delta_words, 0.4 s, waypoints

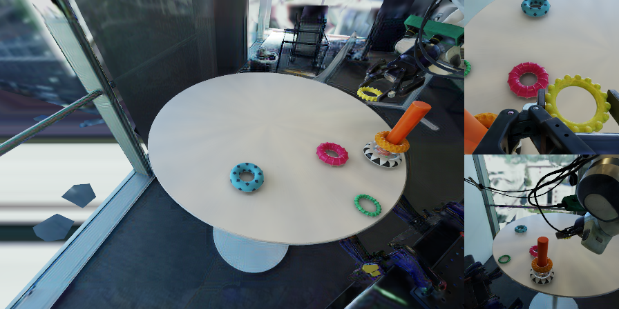R 419 293 539, -76 60 -26, -34 -2 94, 68. Camera 462, 0 72 69, 100 0 0

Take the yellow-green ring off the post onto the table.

R left 12 down 126 away 19 tipnear 2 ccw 10 tipleft 1 close 12
